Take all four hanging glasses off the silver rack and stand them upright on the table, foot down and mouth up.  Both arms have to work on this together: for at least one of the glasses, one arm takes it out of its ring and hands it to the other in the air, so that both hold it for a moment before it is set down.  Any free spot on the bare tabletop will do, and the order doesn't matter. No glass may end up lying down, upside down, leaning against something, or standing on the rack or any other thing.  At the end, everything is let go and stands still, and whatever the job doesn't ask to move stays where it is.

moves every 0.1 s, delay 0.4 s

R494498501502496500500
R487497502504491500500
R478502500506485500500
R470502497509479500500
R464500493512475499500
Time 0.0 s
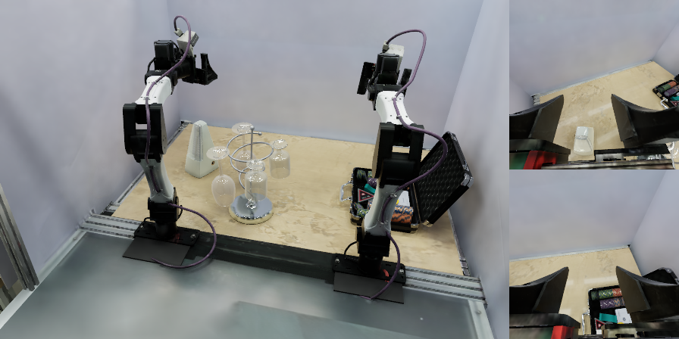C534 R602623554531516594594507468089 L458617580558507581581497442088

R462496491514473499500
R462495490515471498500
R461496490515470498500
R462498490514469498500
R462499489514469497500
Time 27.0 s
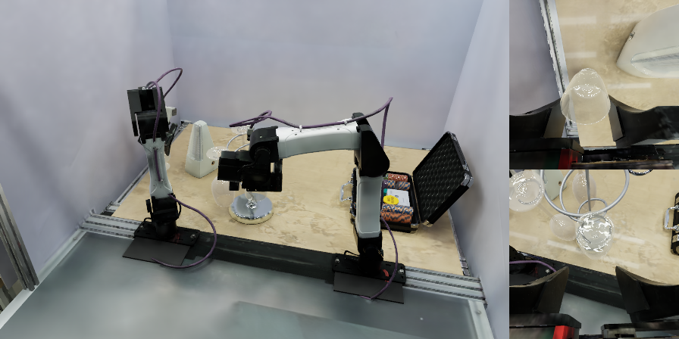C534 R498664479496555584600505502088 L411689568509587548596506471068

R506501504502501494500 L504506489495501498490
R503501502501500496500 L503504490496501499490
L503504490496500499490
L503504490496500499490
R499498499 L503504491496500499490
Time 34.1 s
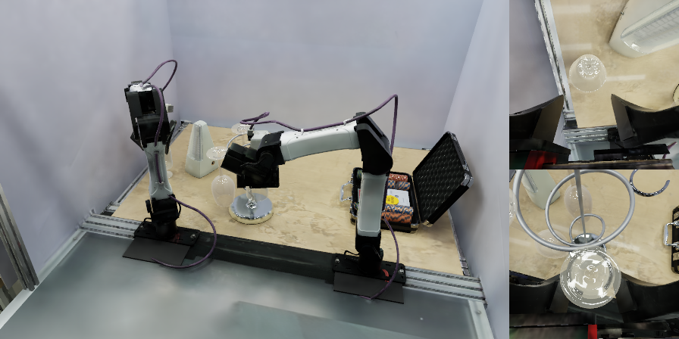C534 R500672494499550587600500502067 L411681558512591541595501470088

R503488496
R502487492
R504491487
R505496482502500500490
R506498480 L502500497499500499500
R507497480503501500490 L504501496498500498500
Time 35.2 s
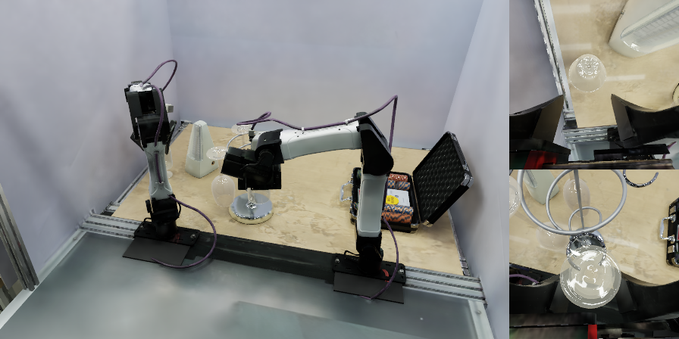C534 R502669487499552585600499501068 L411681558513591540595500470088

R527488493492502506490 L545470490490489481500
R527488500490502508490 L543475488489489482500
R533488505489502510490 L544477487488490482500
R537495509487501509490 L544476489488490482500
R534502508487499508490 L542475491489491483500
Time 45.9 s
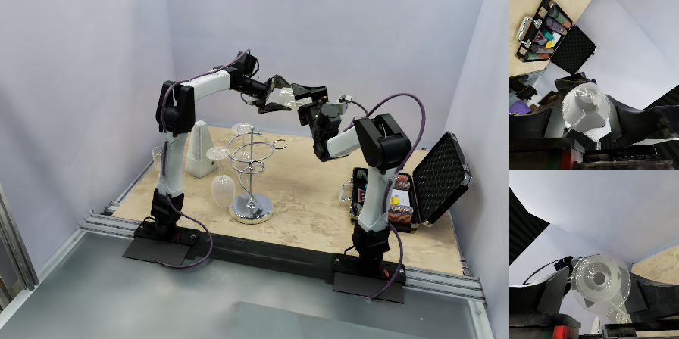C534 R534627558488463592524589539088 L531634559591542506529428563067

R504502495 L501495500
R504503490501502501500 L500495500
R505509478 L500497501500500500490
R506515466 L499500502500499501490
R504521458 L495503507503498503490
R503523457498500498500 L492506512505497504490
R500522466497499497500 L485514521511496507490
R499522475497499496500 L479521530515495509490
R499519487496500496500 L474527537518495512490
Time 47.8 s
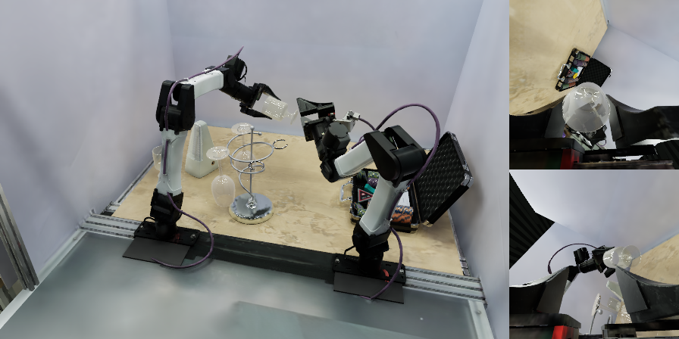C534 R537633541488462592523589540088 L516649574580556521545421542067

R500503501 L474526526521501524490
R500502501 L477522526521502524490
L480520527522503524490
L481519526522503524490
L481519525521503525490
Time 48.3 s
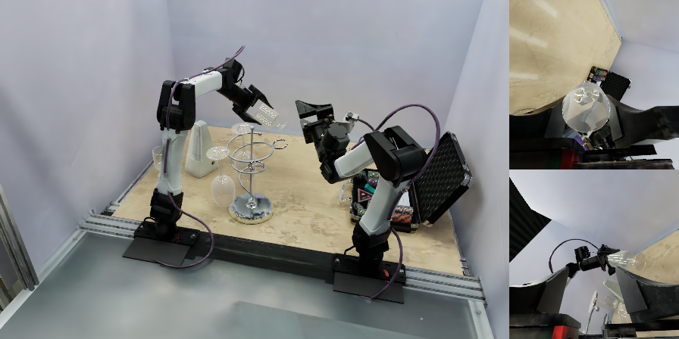C534 R537635541487464592525589538088 L509659581568566532562425524067

L481518524521504525490
L482518523520504525490
L482518523519504526490
L482518523519504526490
L482520523518504527490
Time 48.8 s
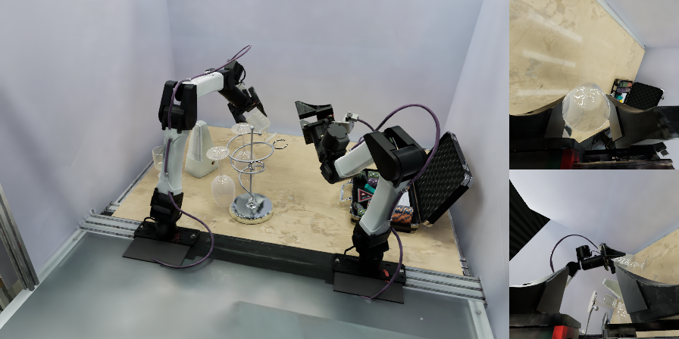C534 R537636541487464593525589538088 L502666587552574543580440506067

L482520522518505527490
L482522521517505528490
L481524520516505528490
L483527518514504527490
L485529517513503526490
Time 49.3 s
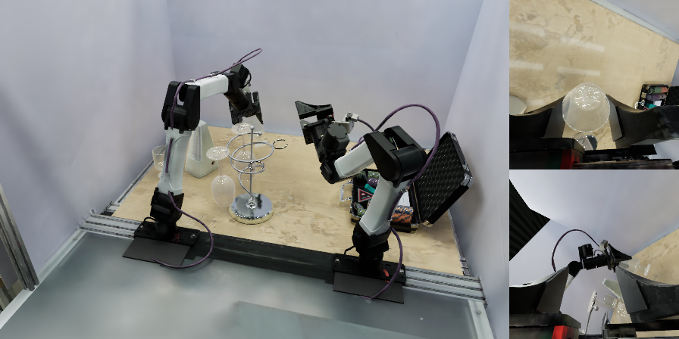C534 R537636541487464593525589538088 L498673591537577552592464489067

L489531514510501519490
L491530511507499513490
L491524509506498509490
L492519507505497506490
L493516506504497505490
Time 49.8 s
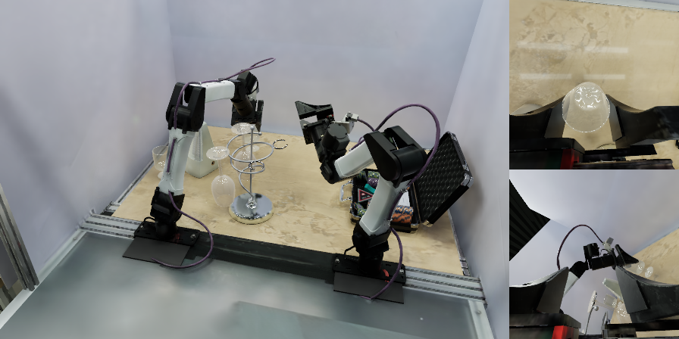C534 R537636541487464593525589538088 L496681595523577560597490476067

L493515504503497505490
L493513504502498505490
L493512503502498505490
L493513502502497505490
L492515501501497505490
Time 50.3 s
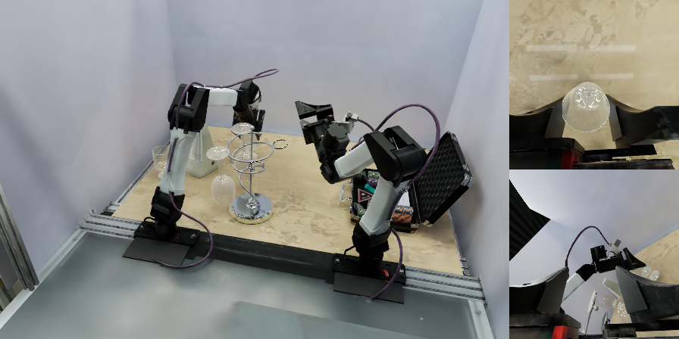C534 R537636541487464593525589538088 L496689595520577560596496474067

L491516500501497505490
L492514501501497505490
L492511502501497505490
L493508503502497505490
L493507503502497505490
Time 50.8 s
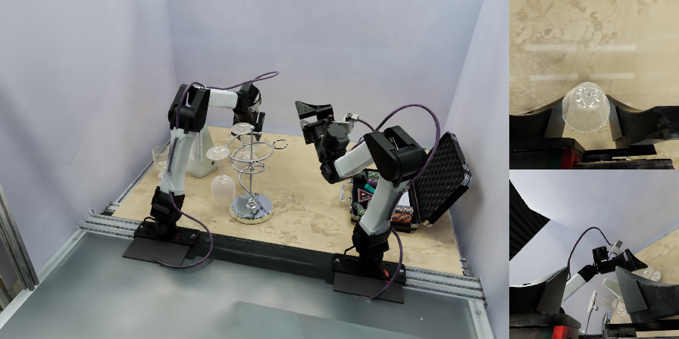C534 R537636541487464593525589538088 L495691595520578560596496474067

L493506503502497504490
L493506503502497504490
L493506503502497504490
L494505502501498504490
L495505500500499503490
L496505499
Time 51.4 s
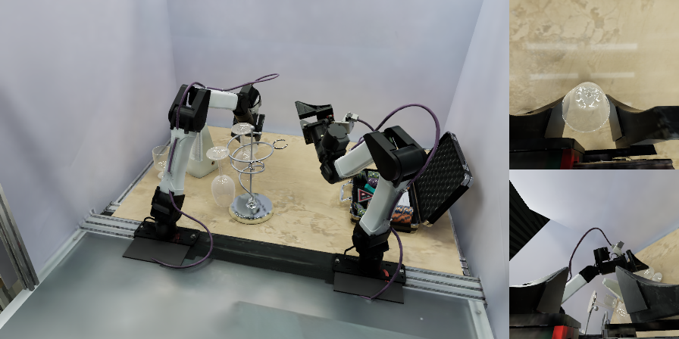C534 R537636541487465593525589538088 L495693594519578559596497474067

L497505498
L498505497
L498505497
L498504497
L498505497
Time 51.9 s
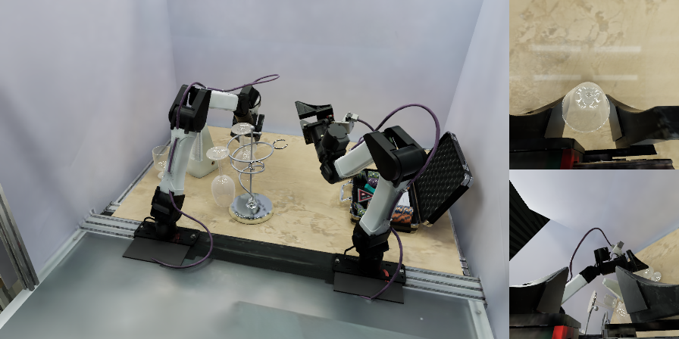C534 R537636541487465593525589538088 L494693596516577562597500476067

L498504497
L498504497
L498504497
L498504497
L501502499499500500522
L504500500500501498522
L500501498499500500519
L497498498500499501500
L497489496
L496484493501499500500
L495473487
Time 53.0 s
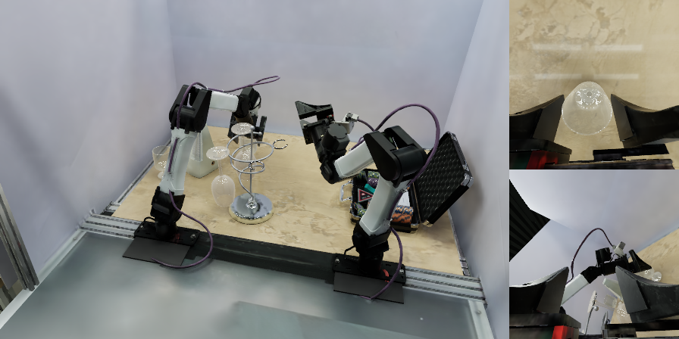C534 R537636541487464593525589538088 L493695595515578561597501475087

L496461483503499499500
L498450477503500496500
L502440474503501494500
L501434474502498491500
L499435474499495490500
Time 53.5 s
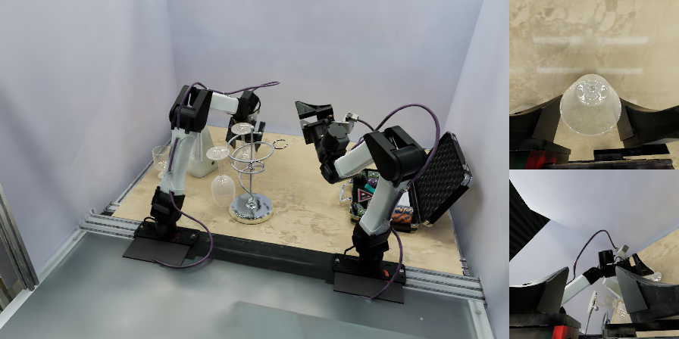C534 R537636541487464593525589538088 L491699592511581557597503476087

L492432475494490487500
L489425477491485484500
L485419476490481481500
L487432481493484484500
L482436474491484484500
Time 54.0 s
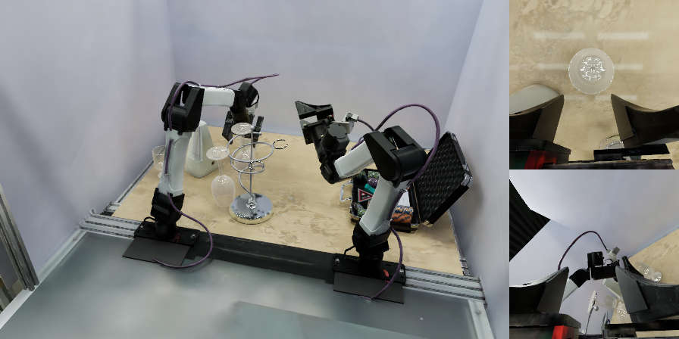C534 R537636541487464593525589538088 L489689583511583554597504475087

L482441469489483482500
L479439465488481480500
L474439465489478479500
L474440465491478478500
L476449464491479479500
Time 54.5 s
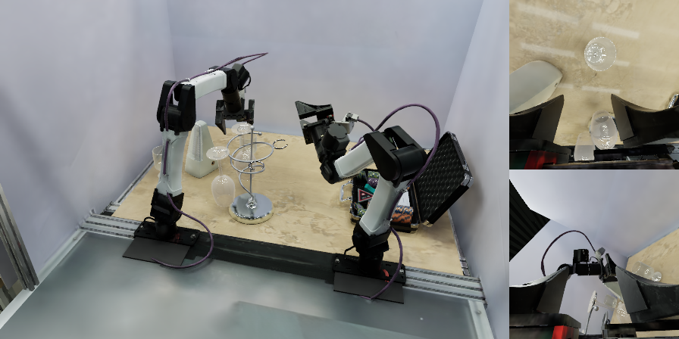C534 R537636541487464593525589538088 L483672576511589544599491493087

L478458463490480479500
L481472462488482481500
L482486459485483482500
L485499455482484484500
L488505455482485485500
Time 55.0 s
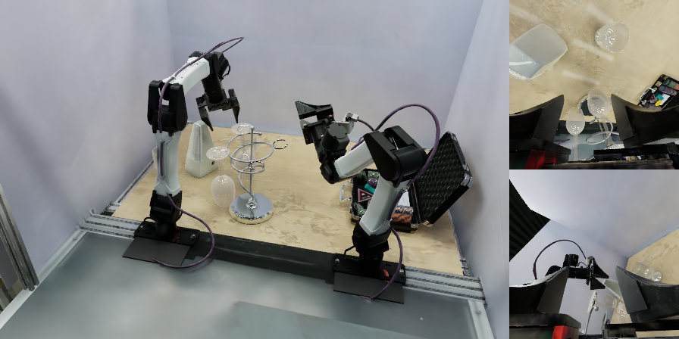C534 R537636541487464593525589538088 L472661568515593533596478519087

L496499466488489488500
L499499468489490488500
L500500468488490489500
L499500470489491490500
L499502468488491490500
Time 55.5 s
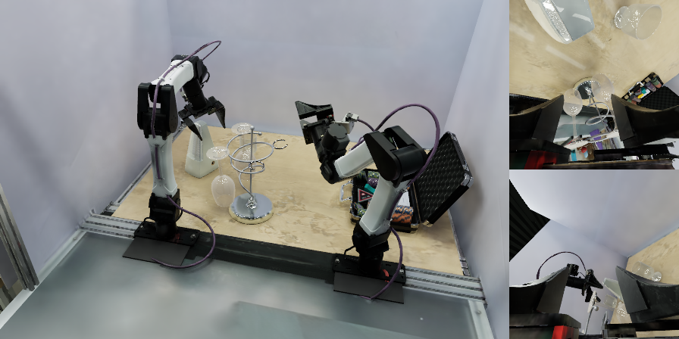C534 R537636541487464593525589538088 L461663553523596515585473546087

L501504465487491490500
L502502468488492491500
L503502467487491491500
L504501467487491491500
L504500468488491492500
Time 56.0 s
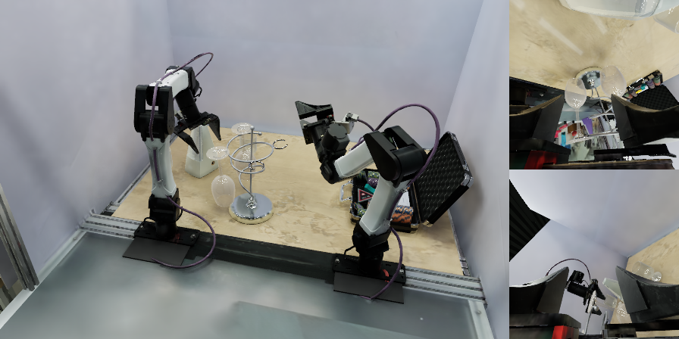C534 R537636541487464593525589538088 L459670543528596500579477557087

L505498470489491493500
L506495475490492493500
L507495476491492494500
L506492483493493494500
L508492487496494495500
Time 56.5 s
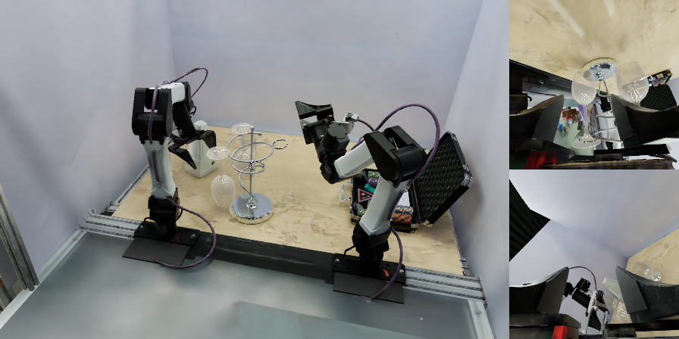C534 R537636541487464593525589538088 L457678531533593484574486566087

L509492490498495495500
L510493490499495496500
L511493492500496496500
L511492494501496497500
L512492493501497497500
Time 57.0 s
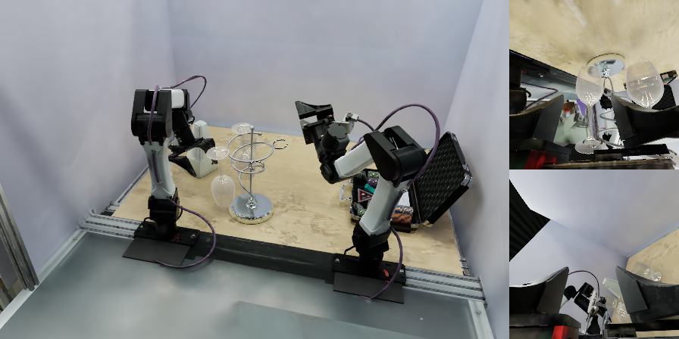C534 R537636541487464593525589538088 L457681525535590475571491569087

L512492493501496497500
L510490495501496497500
L509489497502496496500
L508488499502496496500
L507488499502496496500
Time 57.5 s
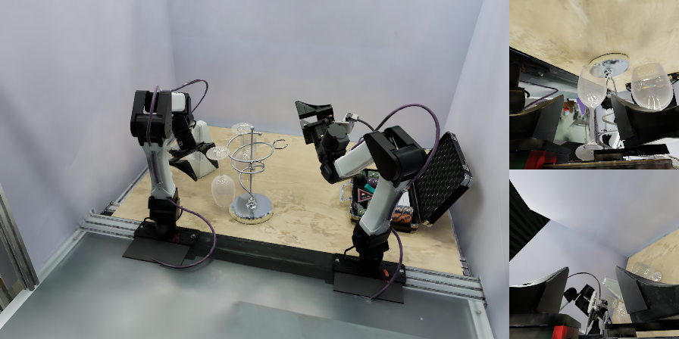C534 R537636541487464593525589538088 L458683522534590473571493570087

L507488498501496496500
L507488498501496496500
L507489498501497496500
L505492498500498497500
L503495498
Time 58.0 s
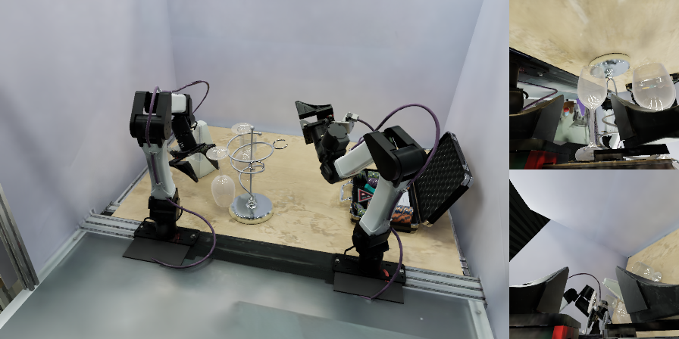C534 R537636541487464593525589538088 L459684521534590474571493570087

L501498498
hold
hold
hold
hold
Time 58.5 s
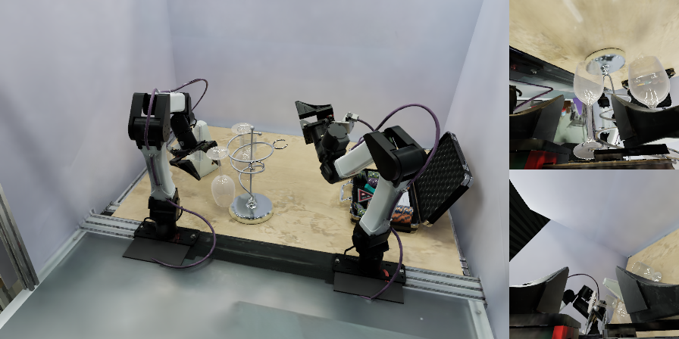C534 R537636541487464593525589538088 L461681521539589477568489572087

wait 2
L502504504502500501500
L505508505503499502500
L512514502504498502500
L517519498505497502500
L520522491504497501500
L521519491504496500500
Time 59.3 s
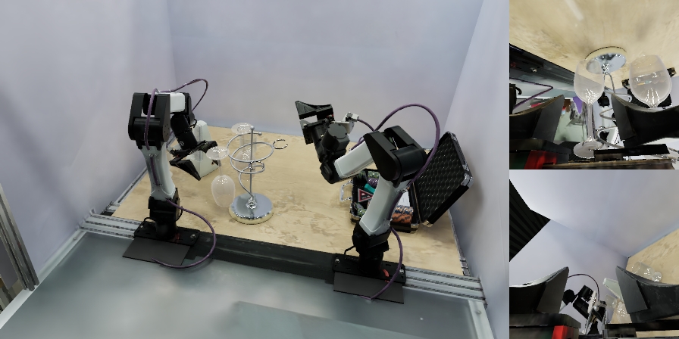C534 R537635541487464593525589538088 L461681520539589476568490573087

L517515497504496499500
L514513498503496499500
L511512498502497499500
L509511495
L508510495501499499500
